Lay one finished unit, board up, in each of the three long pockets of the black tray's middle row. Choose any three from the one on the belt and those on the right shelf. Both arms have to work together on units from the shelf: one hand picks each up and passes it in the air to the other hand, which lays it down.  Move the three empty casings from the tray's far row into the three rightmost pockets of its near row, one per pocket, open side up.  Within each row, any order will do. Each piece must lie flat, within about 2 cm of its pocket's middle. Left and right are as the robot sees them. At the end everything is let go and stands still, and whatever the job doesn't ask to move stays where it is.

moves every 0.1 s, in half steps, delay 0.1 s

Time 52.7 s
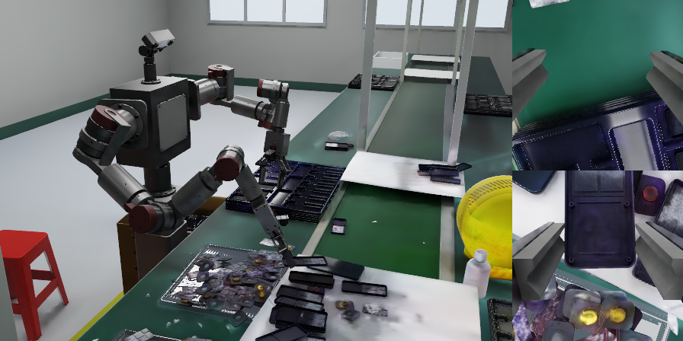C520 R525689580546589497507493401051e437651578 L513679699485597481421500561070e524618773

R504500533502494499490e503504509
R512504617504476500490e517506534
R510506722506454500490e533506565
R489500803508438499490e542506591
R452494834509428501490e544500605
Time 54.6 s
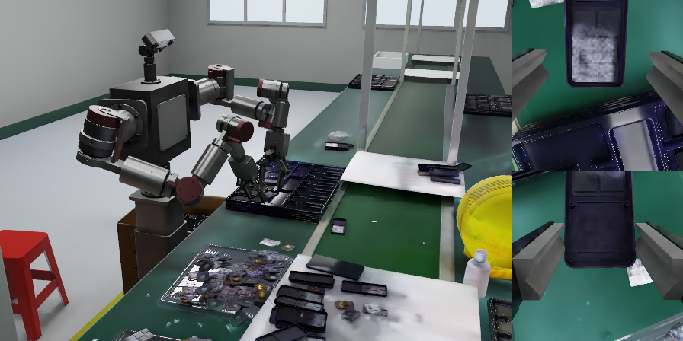C520 R502682683529588536578500438051e450648613 L513679699485597481421500561070e524618773

R503472501e499498537
R498484505
R499492503
hold
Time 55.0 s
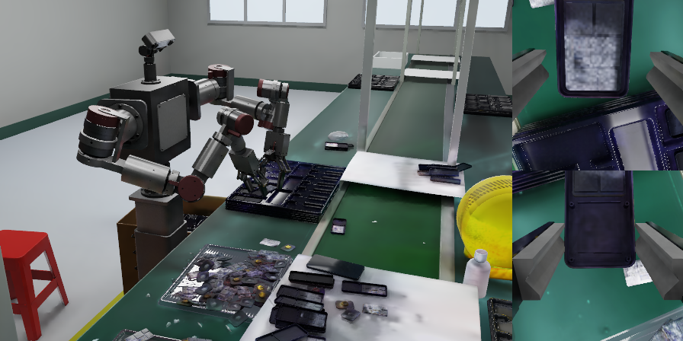C520 R502678684529588537578500438051e451646617 L513679699485597481421500561070e524618773

hold
hold
L500500500500502500469
L500500500500502500469
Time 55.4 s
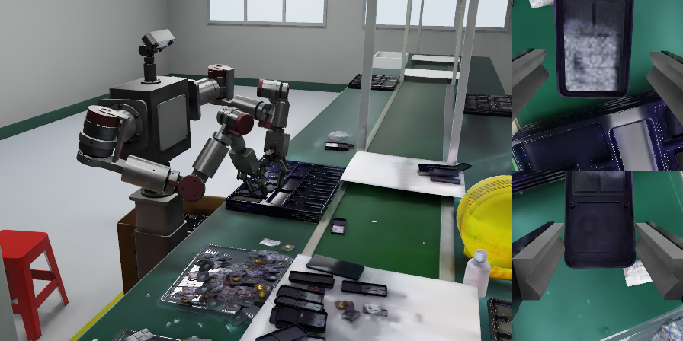C520 R502678684529588537578500438051e451646617 L513679699485597481422500562061e524618773

L500500500500500500479
L498500501500500500489
L500500500500500500489
L501500502500500500489
hold
R500502500500500500516
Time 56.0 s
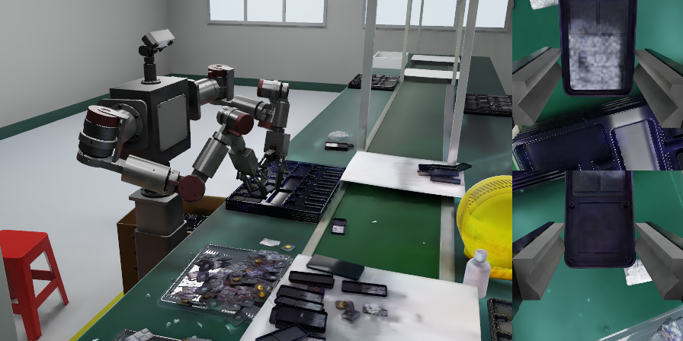C520 R502678684529588537579500439051e451646617 L513679698485597481422500562052e524617773

R500500500500500500516
R500500500500500500513
hold
hold
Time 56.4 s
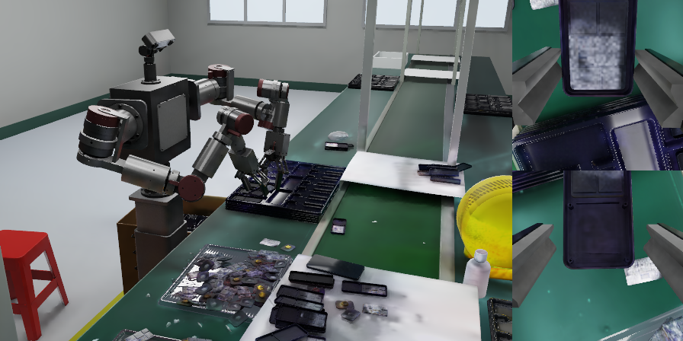C520 R502678684529588537578500438065e451645617 L513679698485597481422500562052e524617773

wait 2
R500488500
R500474500
R494464489
R487460481e504488518
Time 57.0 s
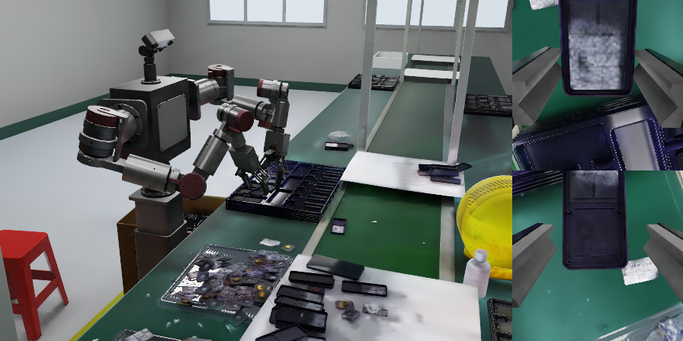C520 R502674683529588537578500438065e452644618 L513679698485597481422500562052e524617773

R491476488e500496517
R496494500
hold
hold
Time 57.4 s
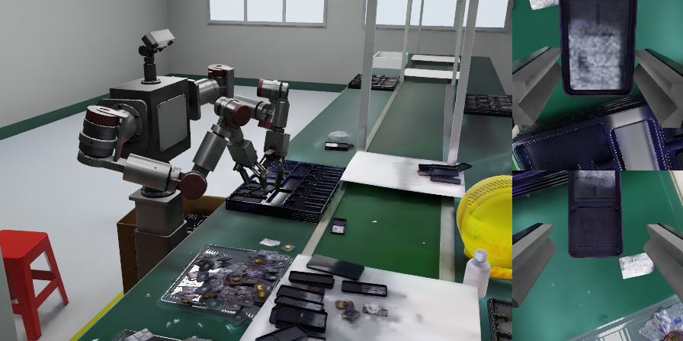C520 R501670681529588537578500438065e452643619 L513679698485597481422500562052e524619774

hold
L502506510e502508506
L508522540503496501490e507532525
L519542578508492504490e513560551
L531556610510486503490e511582575
L540562637508480499490e505594599
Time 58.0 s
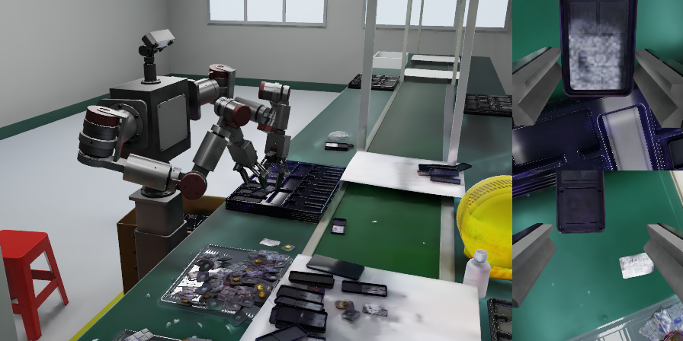C520 R501670681529588537578500438065e452643619 L515686713485598484419497558052e525628784

L547564653509476495490e494594611
L547558660511472494490e484584613
L544546652512472491490e479566604
L534534624509476490490e478548583
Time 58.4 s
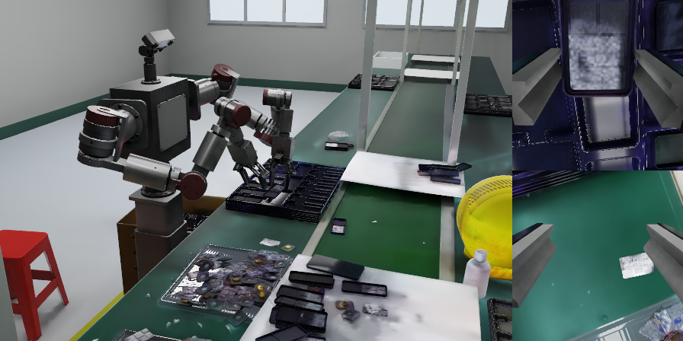C520 R501670681529588537578500438065e452643619 L525696744493599488409498542052e524644802

L519520578506486493490e484528553
L506510534504494499490e493510522
L501502508
hold
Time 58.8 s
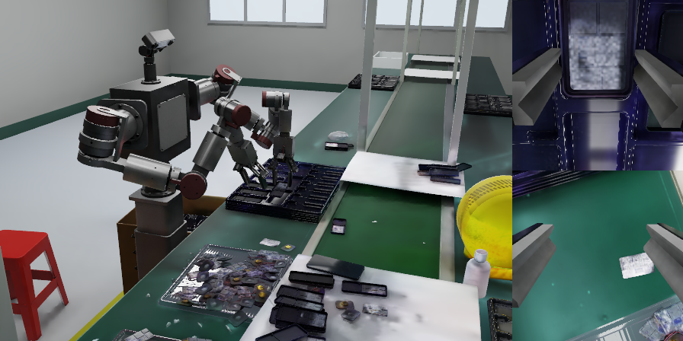C520 R501670681529588537578500438065e452643619 L527699754496600491407500536052e521649811

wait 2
L502512499
L501524497
L498528501498502501490
L498528501e495506521
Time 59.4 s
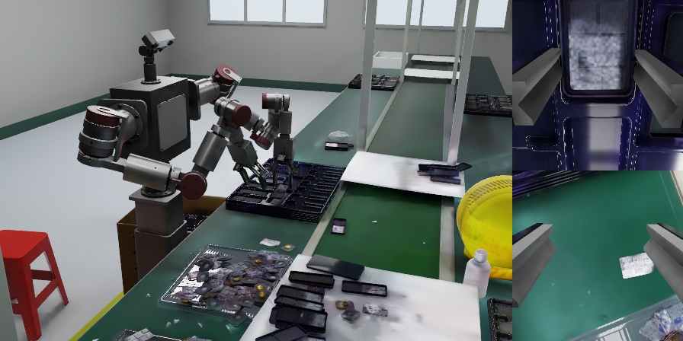C520 R501670681529588537578500438065e452643619 L528702754496599490407500536052e520650813

L499524503
L501518504
L501512502
L498510501
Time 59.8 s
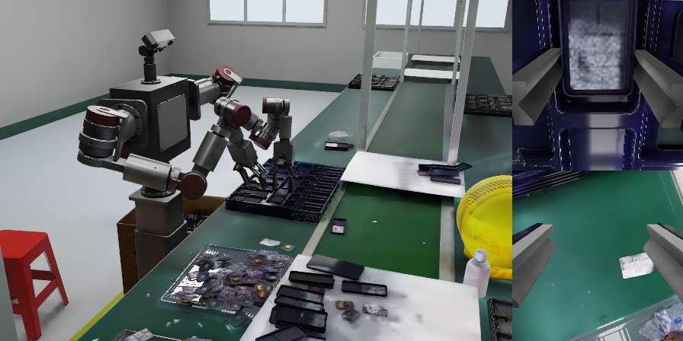C520 R501670681529588537578500438065e452643619 L528706754496599489407500536052e520651815

L498506501500500500515
L500502500500500500515
L501500502500500500511
hold
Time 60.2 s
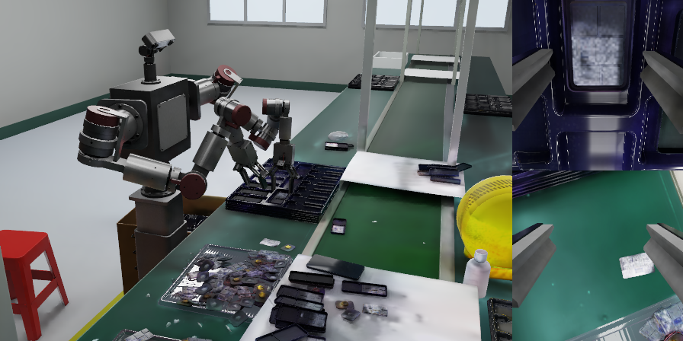C520 R501670681529588537578500438065e452643619 L527707754496599489407500536064e519651815

hold
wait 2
L500490500
L500480500
L502446499500500500507
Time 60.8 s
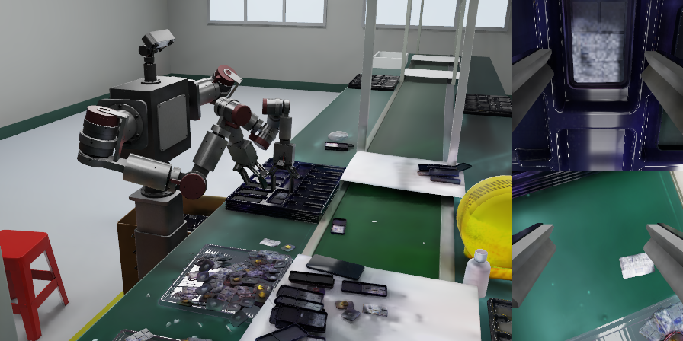C520 R501670681529588537578500438065e452643619 L528705755496599490407500536064e520650814

L501416497500500500507
L505444496499500498505
L502482495e511484500
Le507490506
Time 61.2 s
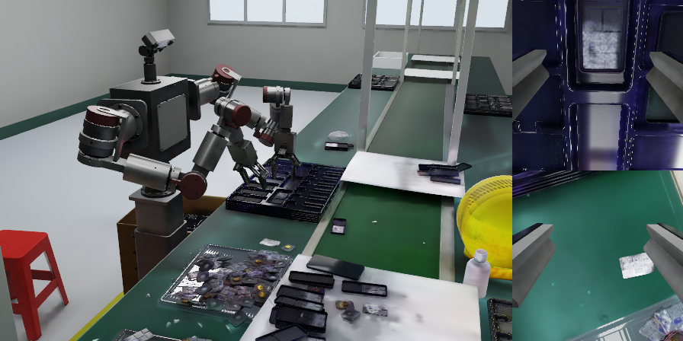C520 R501670681529588537578500438065e452643619 L528695754496599490406500535070e524646811

hold
hold
hold
L499498485498502501500e503496490
L493492447495508504500e505490462
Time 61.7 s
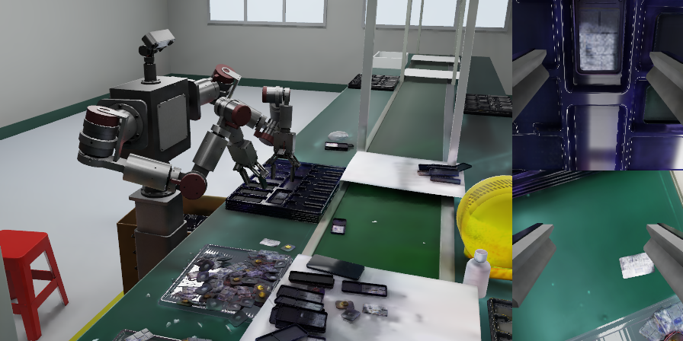C520 R501670681529588537578500438065e452643619 L528694754496599489406500535070e524644809

L484482401492514507500e506480425
L474468360488520509500e503466394
L462458341488524509500e497452377
L453452340489526506500e489442374
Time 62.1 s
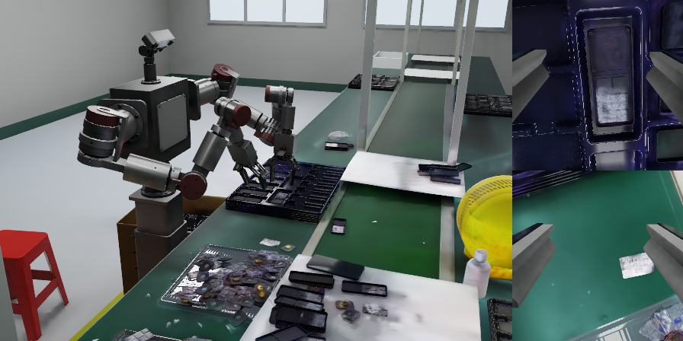C520 R501670681529588537578500438065e452643619 L523689728488598484412497548070e524639793

L448448349490524502500e479436380
L451452373493520498500e473438399
L460462404495518498500e473448422
L475474443497510499500e480466452
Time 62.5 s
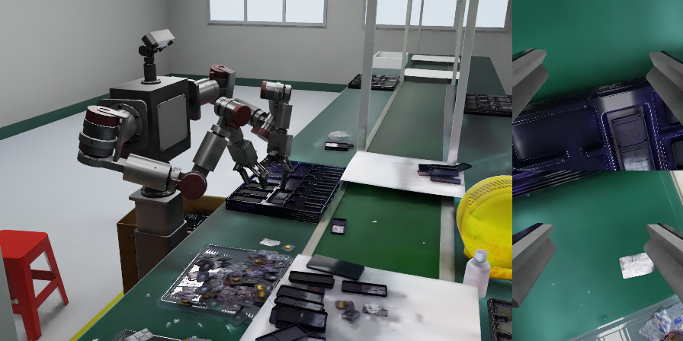C520 R501670681529588537578500438065e452643619 L514681701485597481421500561070e521629774

L487488477e490486480
L498498494
hold
hold
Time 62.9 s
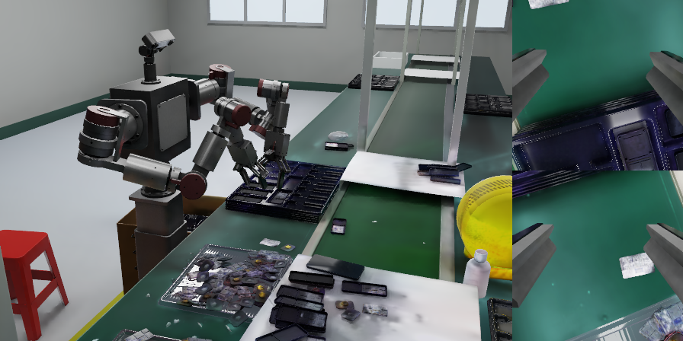C520 R501670681529588537578500438065e452643619 L512679699485597481421500562070e519626769

hold
R509500497500502500500e501498497
R539504483504512500500e501500487
R578510462508526499500e502502471
R614518434509538497500e501504457
R638526401511546496500e499506447
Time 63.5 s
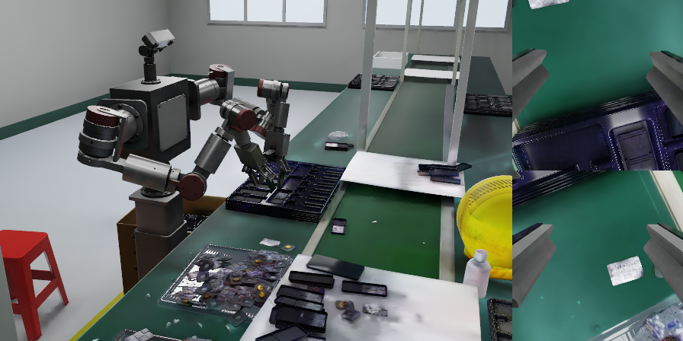C520 R515672675536586536567503426065e452643614 L512679699485597481421500562070e519626769

R654534364512552493500e496506437
R657542326509558490500e492506433
R650546290505562490500e489504430
R631548263502560489500e487502430
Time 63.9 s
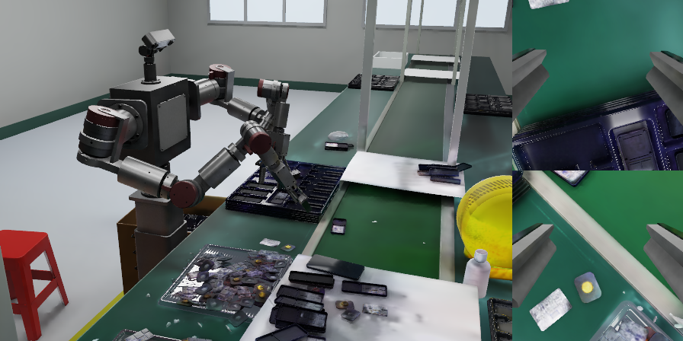C520 R548680641554581523532506405065e451644601 L512679699485597481421500562070e519626769

R606546253499556485500e483502432
R577544249495554487500e482500434
R549536266494548489500e481498443
R527528298492538490500e483498453
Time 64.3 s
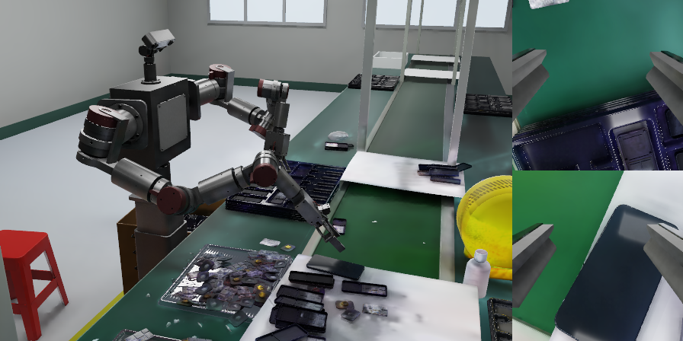C520 R567689587567574495491502400065e447644588 L512679699485597481421500562070e519626769

R509522347493528494500e485500465
R501512410497516497500e490500480
R499502464e495502491
R499500492
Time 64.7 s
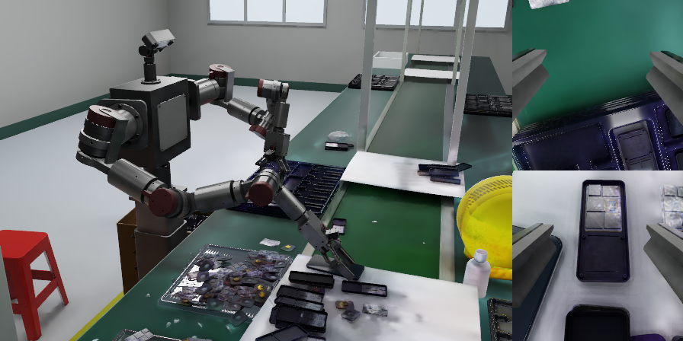C520 R568692570568572487481500402065e446644584 L512679699485597481421500562070e519626769

hold
hold
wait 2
R500504494500500500460
R498508488500500500460
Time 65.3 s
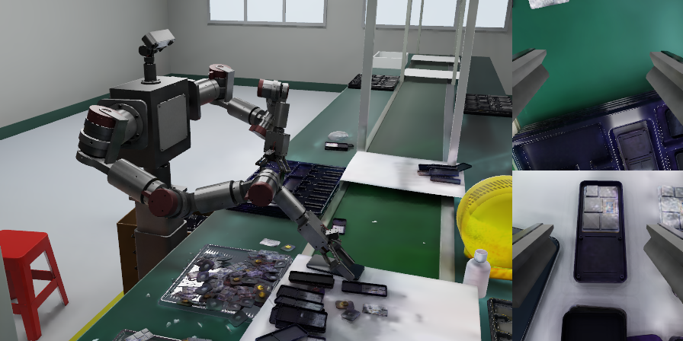C520 R568692570568572486481499402055e446644583 L512679699485597481421500562070e519626769

R497510486501502502461
R498508488501502502480
R499506492501500502494
R499506492
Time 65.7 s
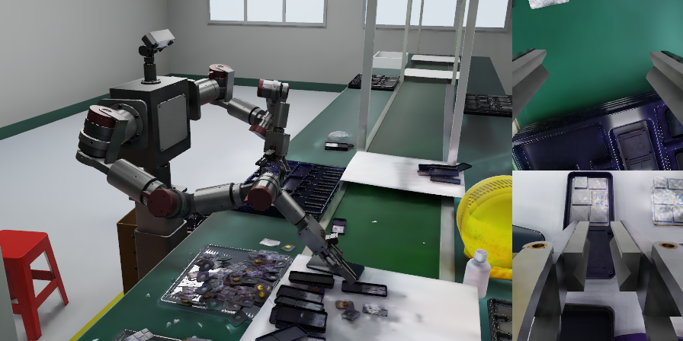C520 R567694567566574486480499402016e445644583 L512679699485597481421500562070e519626769

R499506492e502504512
R499506492e504504516
R499510496
R500506500501502502500
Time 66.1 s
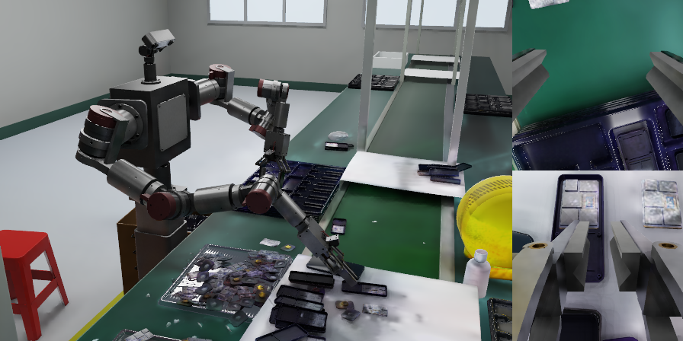C520 R567695564567573486480500402016e446644584 L513679699485597481421500562070e519626769

R499504496
R500502496
R500502496
R499502498
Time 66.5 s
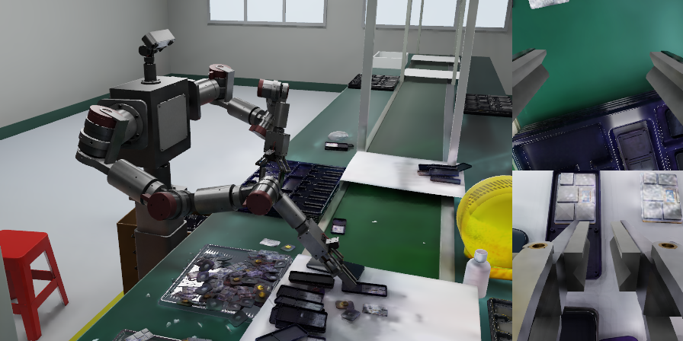C520 R567696564566574485479499402016e446644584 L513679699485597481421500562070e519626769

R499502498
R499504498
R499504498e502500512
R499504498e505500513
